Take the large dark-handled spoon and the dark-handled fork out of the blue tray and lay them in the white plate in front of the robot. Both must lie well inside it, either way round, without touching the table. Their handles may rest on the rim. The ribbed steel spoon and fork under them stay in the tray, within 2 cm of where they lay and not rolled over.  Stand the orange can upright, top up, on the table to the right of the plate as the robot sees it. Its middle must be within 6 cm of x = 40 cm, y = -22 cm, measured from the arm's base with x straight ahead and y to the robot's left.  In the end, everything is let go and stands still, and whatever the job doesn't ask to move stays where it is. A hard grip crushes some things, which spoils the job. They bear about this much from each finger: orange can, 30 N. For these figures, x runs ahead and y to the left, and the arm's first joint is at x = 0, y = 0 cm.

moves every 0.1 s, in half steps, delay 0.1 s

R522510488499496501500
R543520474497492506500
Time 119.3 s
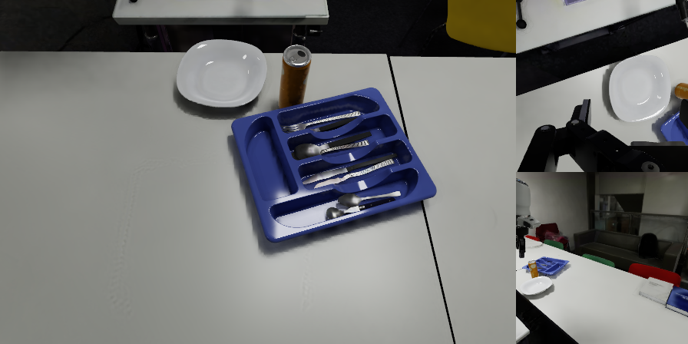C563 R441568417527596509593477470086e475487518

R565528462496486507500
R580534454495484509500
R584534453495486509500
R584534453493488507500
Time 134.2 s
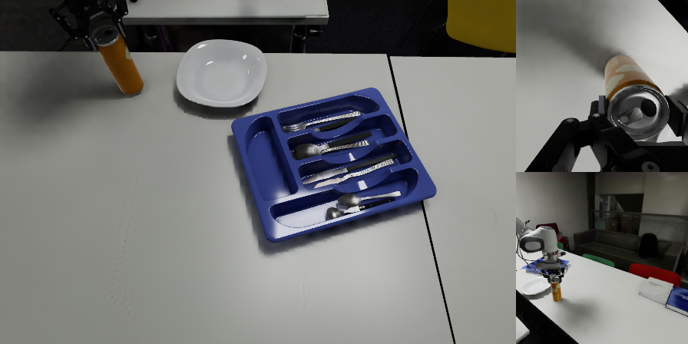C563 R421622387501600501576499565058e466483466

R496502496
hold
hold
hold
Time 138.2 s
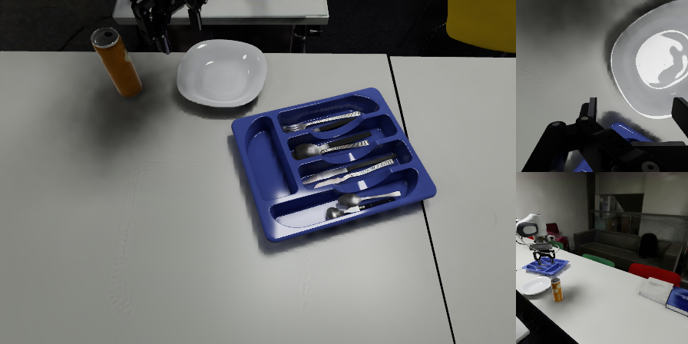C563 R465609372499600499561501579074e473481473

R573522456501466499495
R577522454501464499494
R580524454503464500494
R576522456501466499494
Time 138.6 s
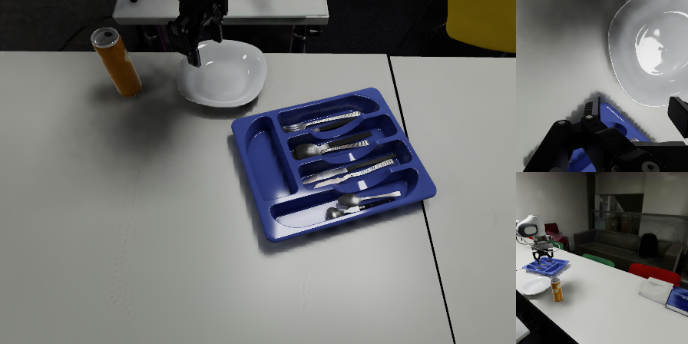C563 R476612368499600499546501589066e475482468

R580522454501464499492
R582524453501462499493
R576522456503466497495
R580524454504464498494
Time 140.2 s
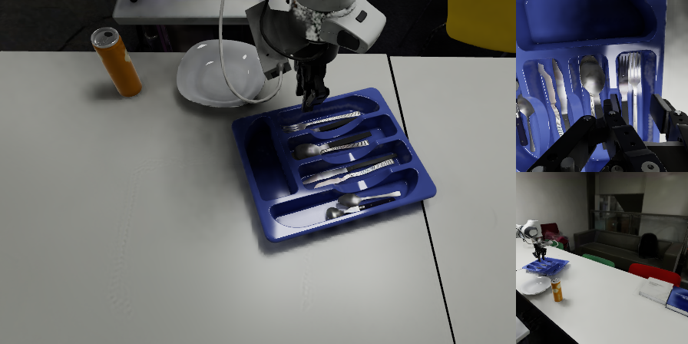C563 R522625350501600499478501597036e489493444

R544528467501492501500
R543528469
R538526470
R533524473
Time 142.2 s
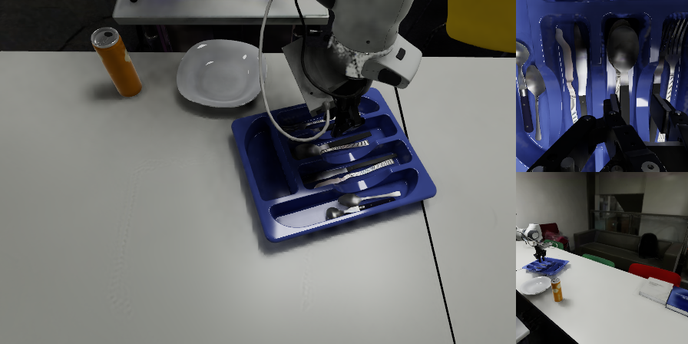C563 R535634343500600499473501596036e495502433

R496498504
R496498504
R497498503
R497498503
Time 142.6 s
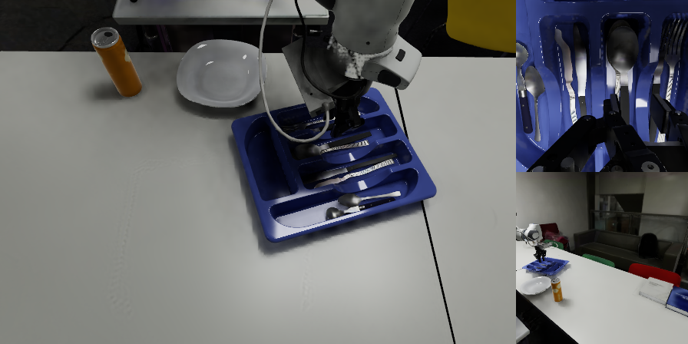C563 R535634343500600500473500596036e495502433

hold
hold
hold
R501518501500494500481
R504540498500490500481
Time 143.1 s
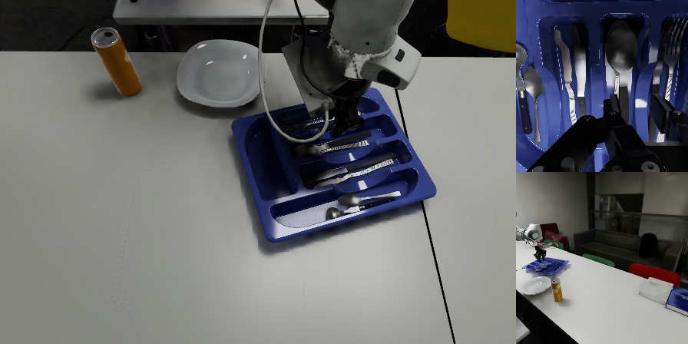C563 R535634343500600500473500596035e495503433

R504562498500488500484
R505574494500486500493
R505562488499488499500
R505554486497490497500
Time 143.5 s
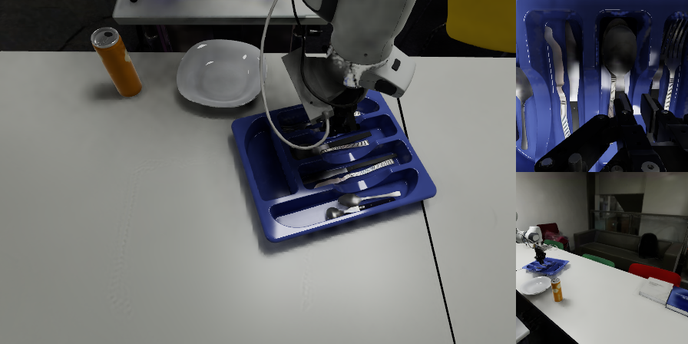C563 R535640345499600502470498595017e496505431

R506546484497492497500
R505540486496494496500
R505530486496494496500
R505528486496494496500
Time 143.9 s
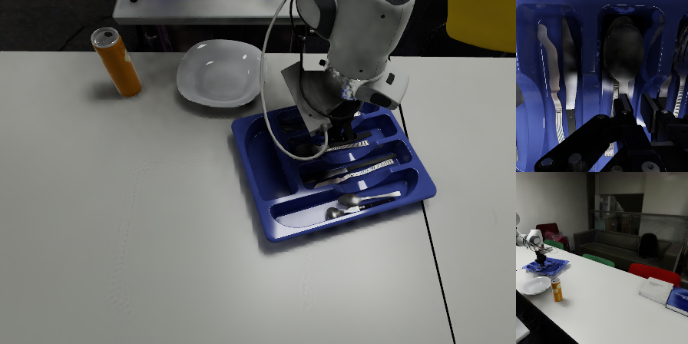C563 R535646345499600502469498595017e497508428

R504526487497494497500
R504522487497494497500
R504524487497494497500
R504524487497494497500
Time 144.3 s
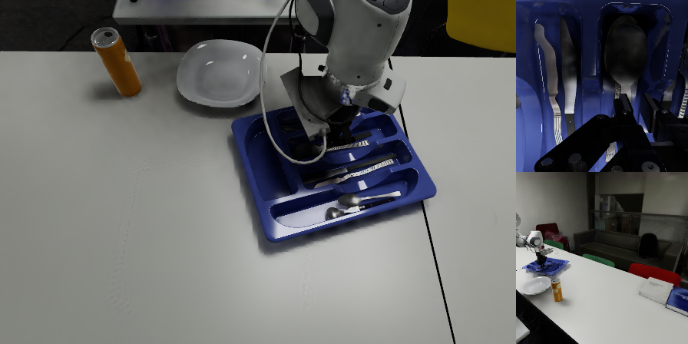C563 R535649344499600502468498595017e497510426

R504526487496494496500
R505526488494496497500
R504522490494496497500
R504516490496496499500
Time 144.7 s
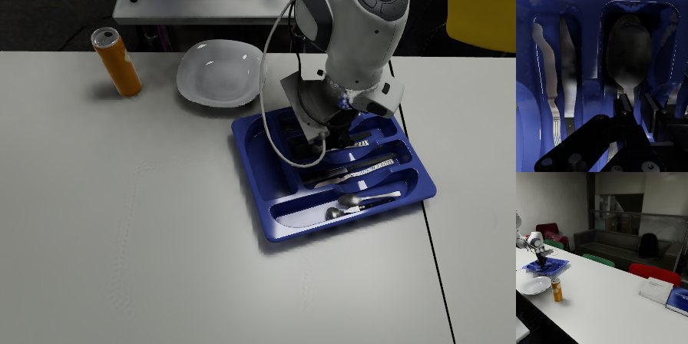C563 R535651344499600502468498595017e498511425

R502512491
R502510491
R502510491
R502510491
R501510493
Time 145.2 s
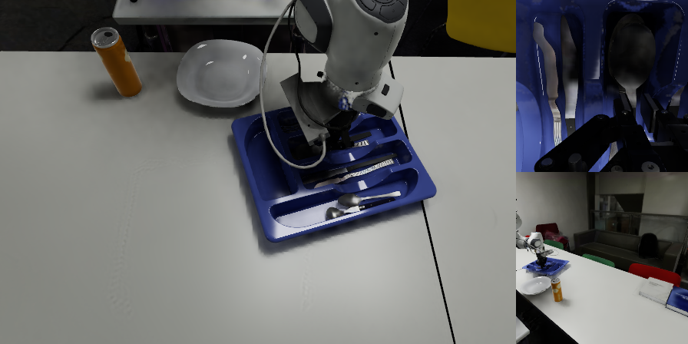C563 R536652344499600501468499595017e498511425

R500508494
R500506497
R499506499
R499506499
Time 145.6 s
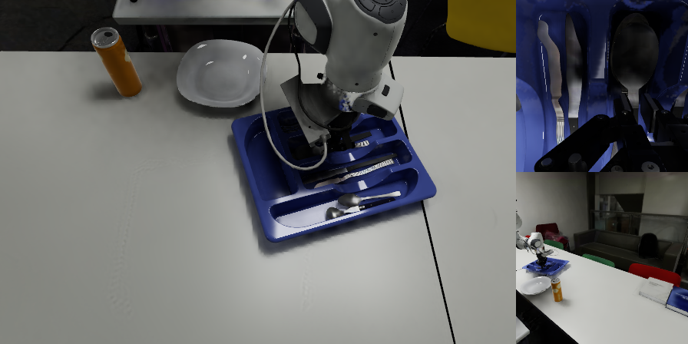C563 R536652343500600500467500594017e498512425

R497506500
R499506501
R499506501
R499506501
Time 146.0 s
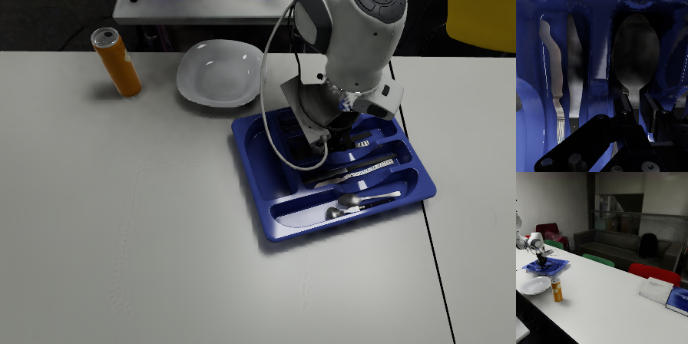C563 R536652343500600500466500594017e498512425

R499506501
R499506501
R499506501
R499506501501500499482
R499506501501500499482
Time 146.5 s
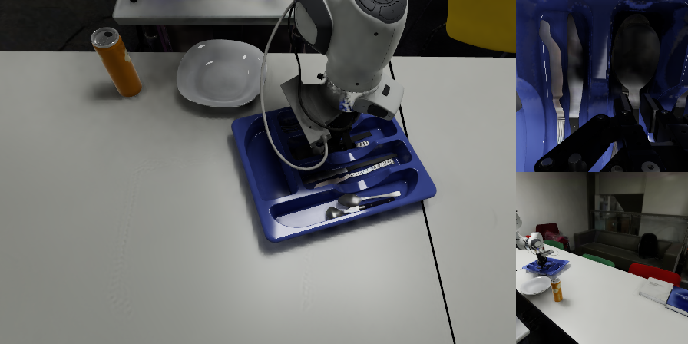C563 R536652343500600500466500594016e498512425

R497506503501500499485
R499506504501500499487
R499506504501502499487
R499506504501502499487
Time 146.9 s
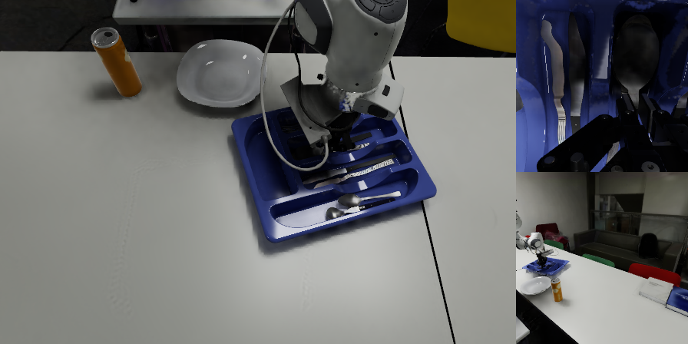C563 R536652342500600499466501594012e498512425

R499506504
R499506504
R499506504
R499506504
R499506504
R499506504
R499506504
R499506504
R499506504
R499506504
R499506504
R499506504
R499506504
R499506504
R499506504
R499506504
R499506504
R499494504
R499480504
R499458504
R499434504
R497406506
R498380509
R496392510
R498416514
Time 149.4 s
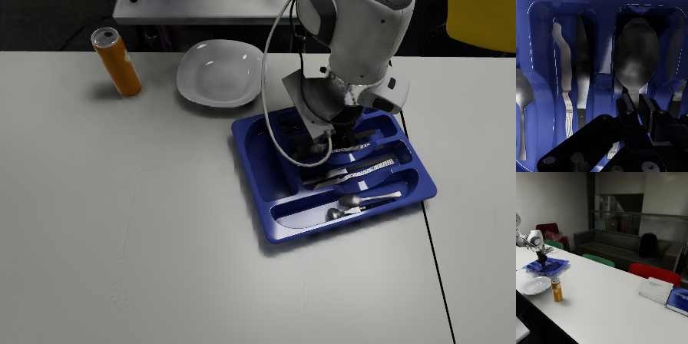C563 R536645341499600498466501594012e497509427

R496444519
R495464523
R497472524507500498490
R497472524
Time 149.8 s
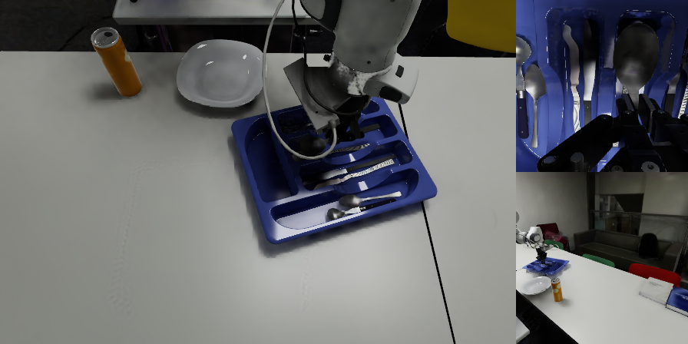C563 R536640340499600498466501594012e496506429

R498472520
R499474516
R499484510
R500494506
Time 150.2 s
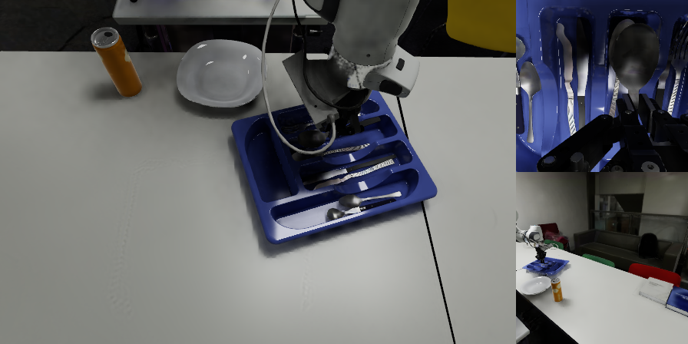C563 R536637342500600500466500594012e495505431

hold
R501506499
R501506496
R501504496
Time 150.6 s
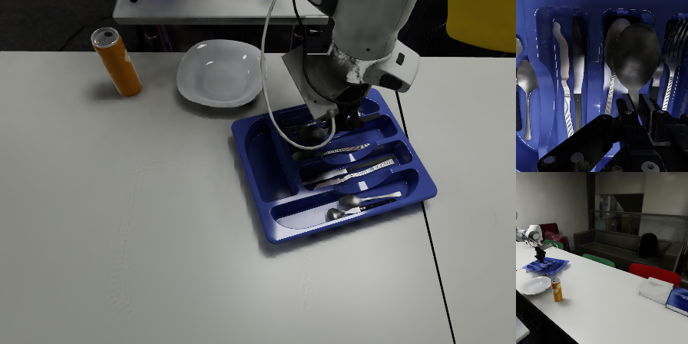C563 R536636344500600501466499594012e495503432

R503504494
R503504494
R503504494
R503504494
R503504494
R479496511
R459486527
R435480544499504499490
R422472558497506497490
R415466568496508496490
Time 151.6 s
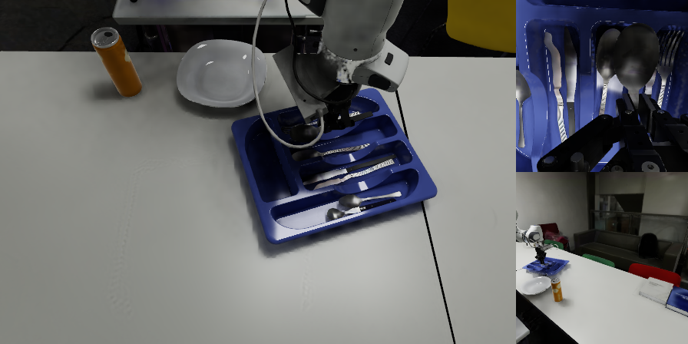C563 R531637346500600502467498594012e493502433

R437468559497506497490
R439472563495514493490
R437476565495522490490
R428480569495528487490
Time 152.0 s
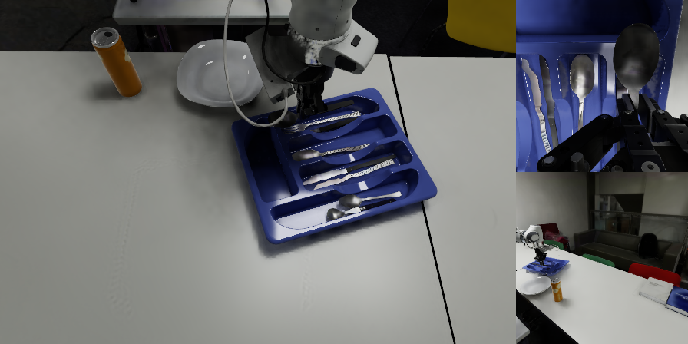C563 R521634352503600502472499596012e488496439

R418482574497530486490
R415482577497532486490
R417482575495532487490
R418482577495532487490
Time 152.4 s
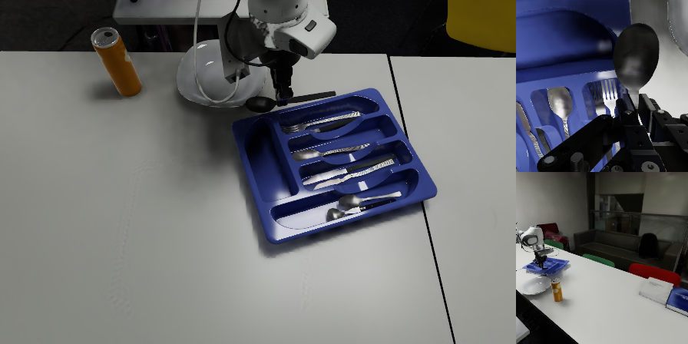C563 R509634360510599501488500599012e483491445

R421482577495532487490
R419482575495532487490
R418482574495532487490
R418484574495532487490
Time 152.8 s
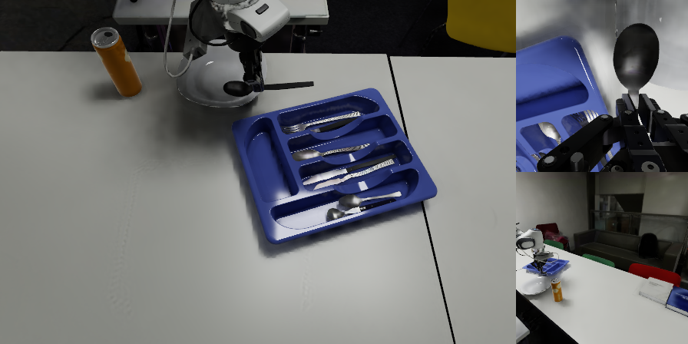C563 R498634370518598499505500600012e479488452

R421484571495532490490
R422494570497534489490
R422504567495538487490
R440504550495528490490
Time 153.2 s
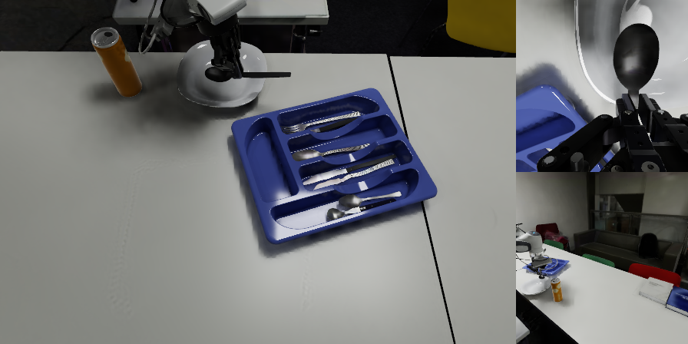C563 R487634379525597495522499597012e477485458

R448520542496520496490
R457530534497512500490
R470526524497508500490
R474536519
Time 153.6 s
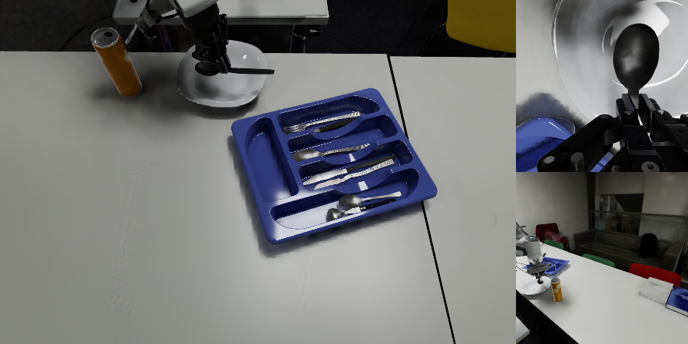C563 R480637384529595491533499595012e475485459

R478542512
R479546508
R482542505
R484538499
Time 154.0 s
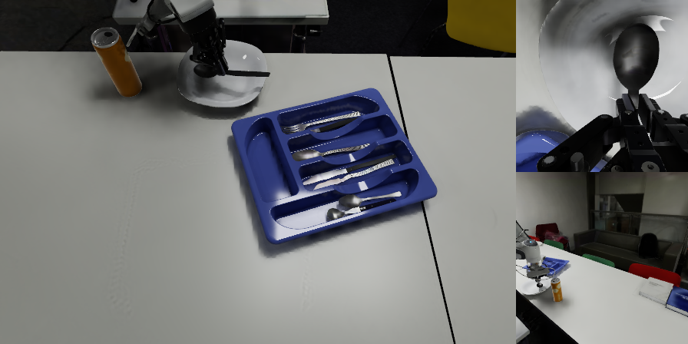C563 R479642387529595490534499594012e475486455

R488530495
R491526492
R491520492
R491520492
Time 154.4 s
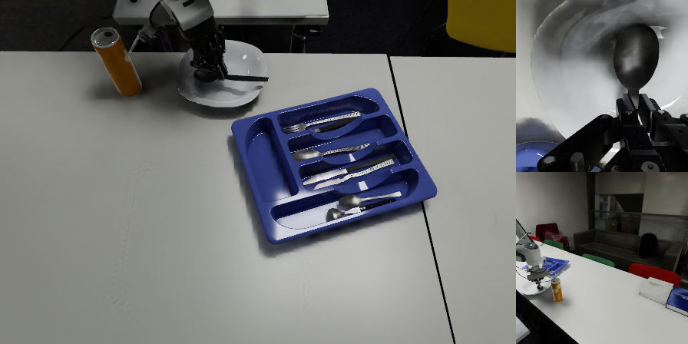C563 R478646388529595491534499594012e475488450

R490520493
R490520493
R488516495
R488512495
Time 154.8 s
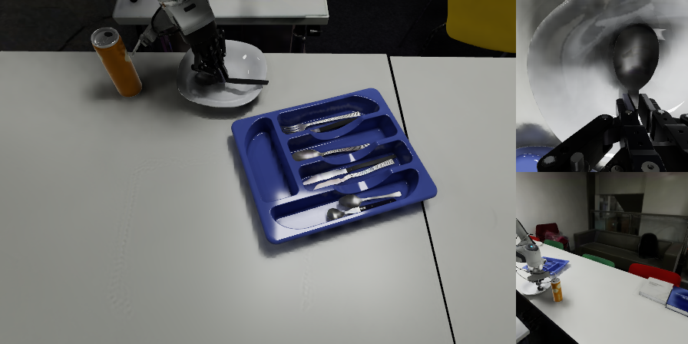C563 R478649387529595491534499594012e474489448

R490506493
R490504493
R490502496
R490504496
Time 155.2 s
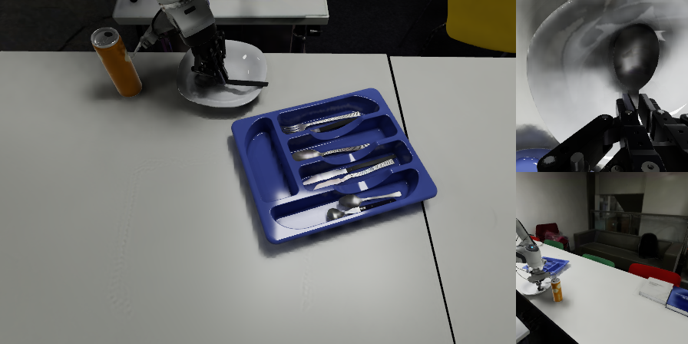C563 R478649387529595490534499594012e474490447

R491504498
R491504498
R493504499
R494502500
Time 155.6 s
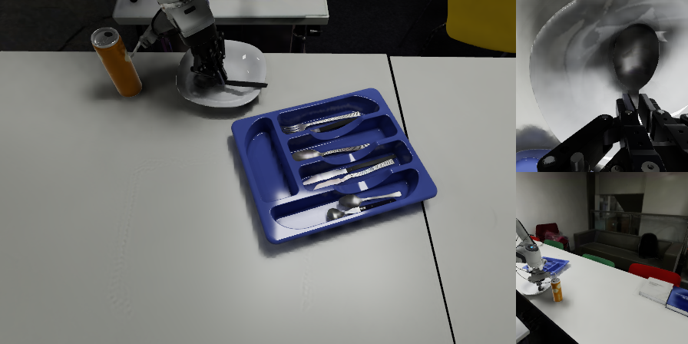C563 R477649387528595490534500594012e474490447

R496502502
hold
hold
R499502501501500501514
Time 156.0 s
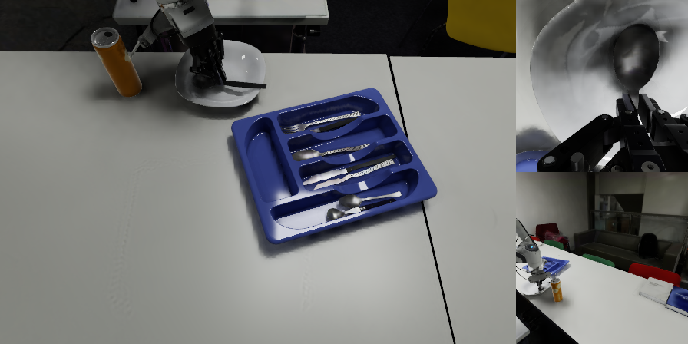C563 R477650386528595490534500594012e474490446

R499502501501500501513
R500502500501500501513
R503500500500500500506
R504496498
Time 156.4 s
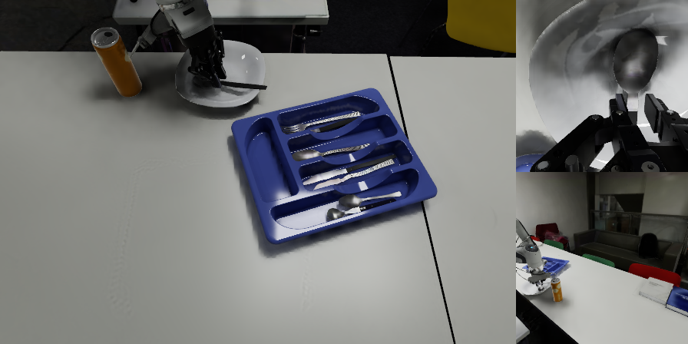C563 R476650387527596490534500594025e474490446

R504494498
R504494498
R504494498
R504494498
R504496501
R504496501
R504496501
R504496501
R504496501
R503496503
R503496503
R502498504
R502498504
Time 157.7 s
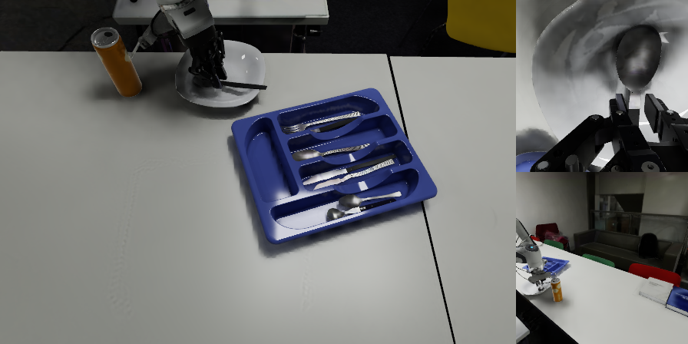C563 R477650386527596490534501594025e474490446

R500498506
R502500504
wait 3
R500470500
R500442500
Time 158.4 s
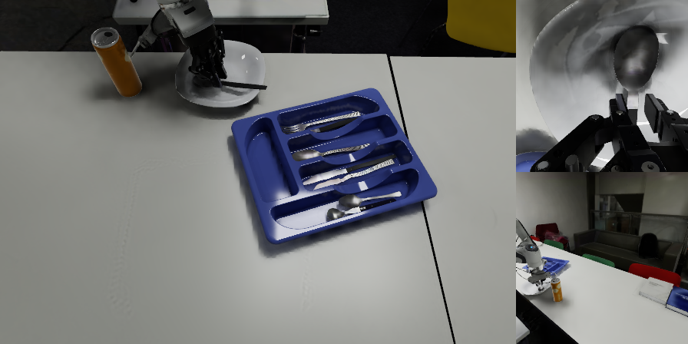C563 R477650387527596490534500594025e474490447

R515406492501496501500
R528380488500492503500
R552398480499484507500
R568426476498478511500
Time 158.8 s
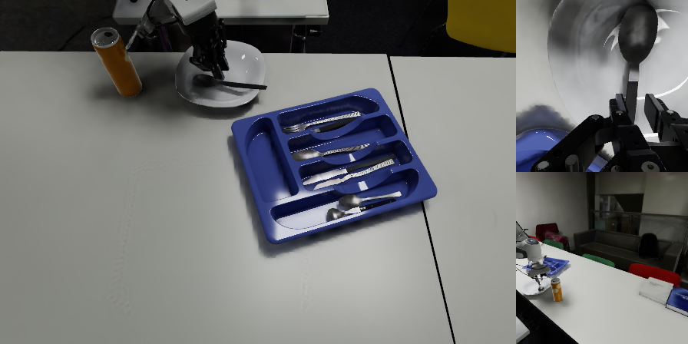C563 R480639384527596491531500595025e475486456

R574458476499474516500
R577482470501472517500
R579494461501472517500
R579498450499472516500
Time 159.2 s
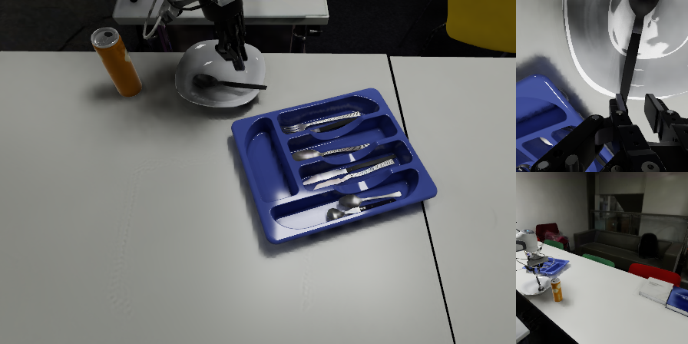C563 R492630381522597493517504598025e478483464

R559502454498480511500
R559508451500480511505
R563512447499478513505
R574512440501476514500
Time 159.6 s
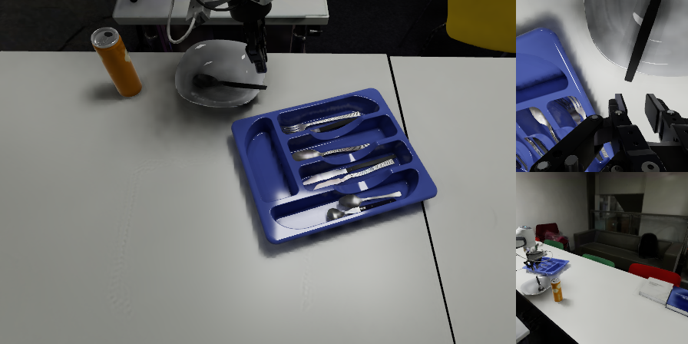C563 R502628377516598493504506600028e480484463

R563514449500482511500
R566516449502480513500
R569518446501476514500
R576518442502472515500
